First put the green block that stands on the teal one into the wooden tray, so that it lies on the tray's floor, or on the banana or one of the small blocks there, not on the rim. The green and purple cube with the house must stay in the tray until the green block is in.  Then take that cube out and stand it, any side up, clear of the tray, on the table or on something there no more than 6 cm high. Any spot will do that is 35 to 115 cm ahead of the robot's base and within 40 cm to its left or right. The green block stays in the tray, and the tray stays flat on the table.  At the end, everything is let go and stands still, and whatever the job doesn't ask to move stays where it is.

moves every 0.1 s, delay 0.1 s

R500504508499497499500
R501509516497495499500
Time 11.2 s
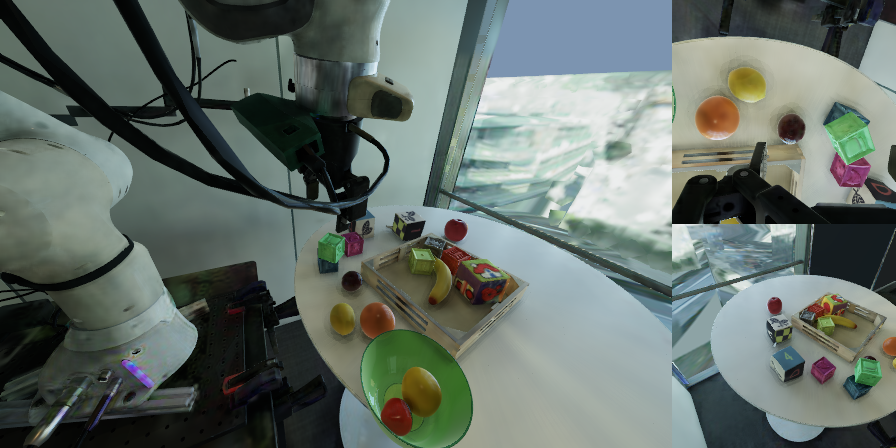C528 R498544336493597525442476578088e388449296

R502516529495491497500
R504521538494488496500
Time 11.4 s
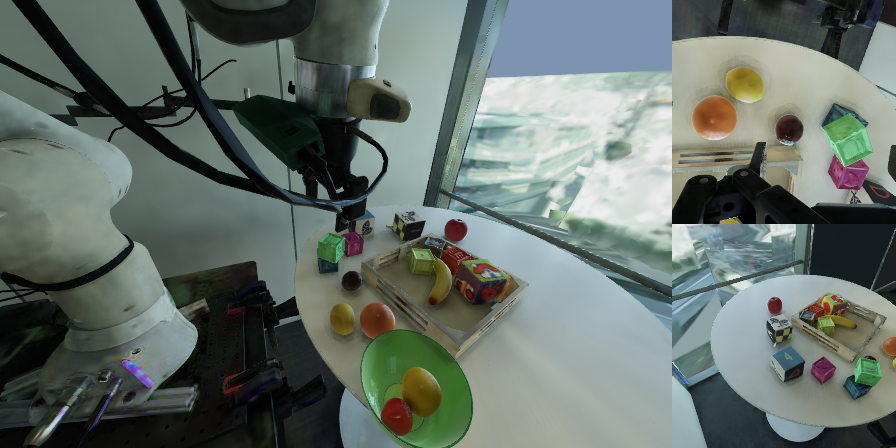C528 R498545338493597524440477576088e389448297

R504519533494489497500
R504521534494489497500
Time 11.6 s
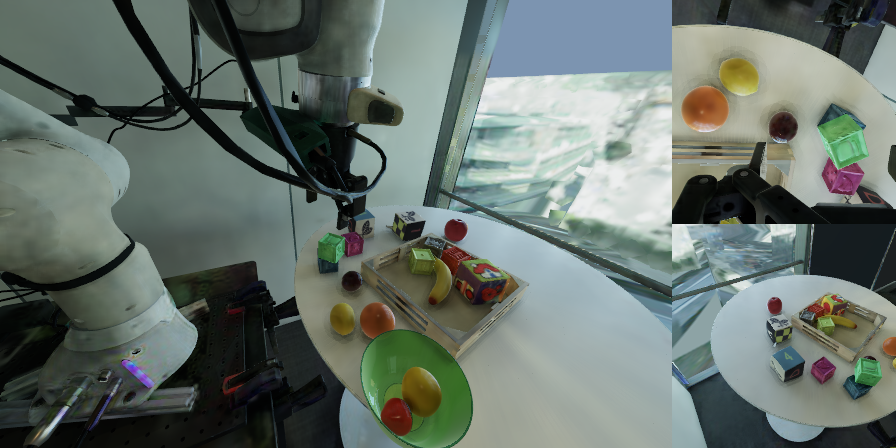C528 R498547344493598520435480573088e391447297

R506521535494488496500
R506519533494489496500
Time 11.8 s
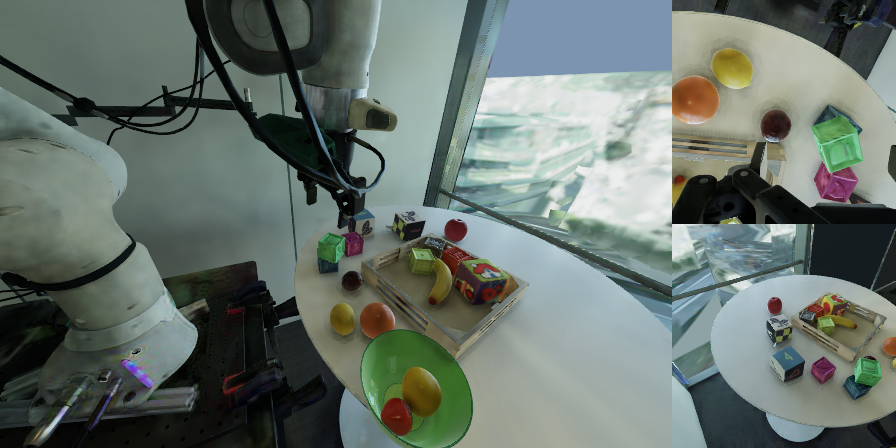C528 R498550349493598517430483570088e394446299

R505521536493488496500
R506522538493487496500
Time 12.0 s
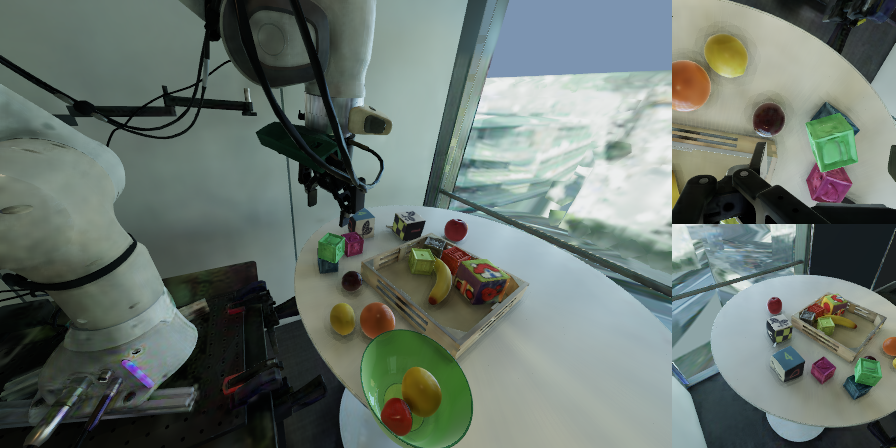C528 R498553354494599514426486566088e398445301

R507520534493489496500
R508518532493489496500
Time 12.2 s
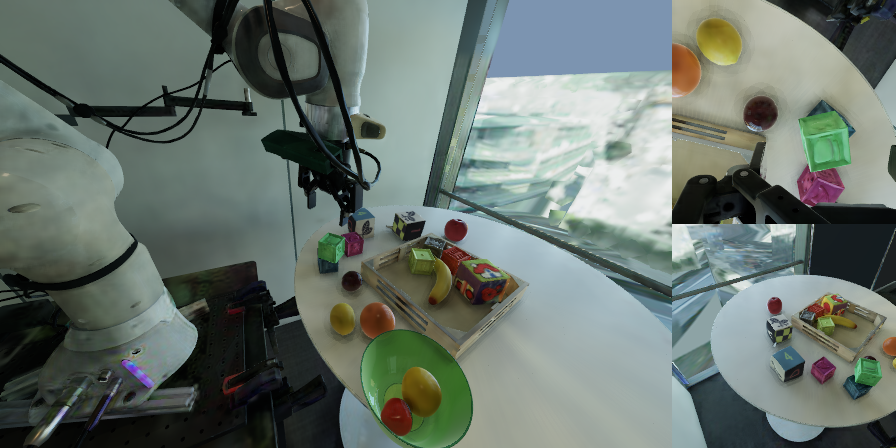C528 R497557359495599511422489561088e401444303

R510515529494491496500
R510512526494492497500
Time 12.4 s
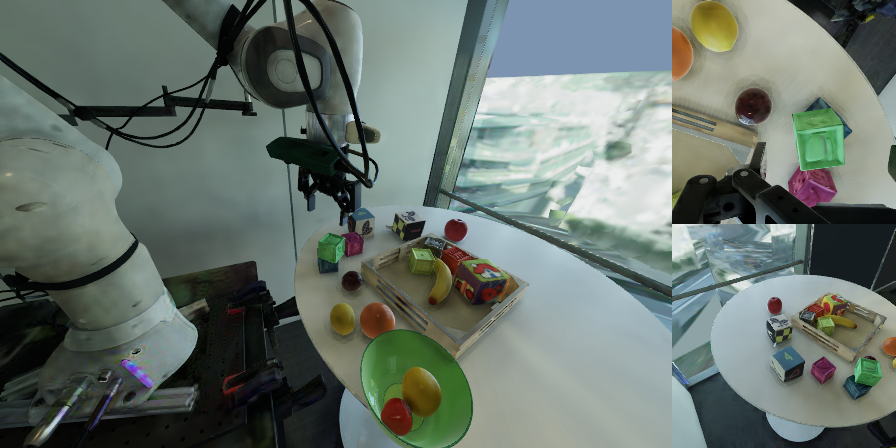C528 R497560364496600508418492557088e405443306

R510509523495494497500
R509507518496496497500
